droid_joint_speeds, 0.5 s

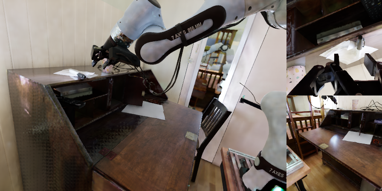R joints 38 17 -35 -105 -18 162 53, 776 70 324, 67 -16 -73, 41 90 18, 48. Camera 353 587 434, 32 -89 -33, -91 -39 16

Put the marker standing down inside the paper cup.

[0.04, 0.03, 0.00, 0.04, -0.07, -0.08, -0.05, 0.46]
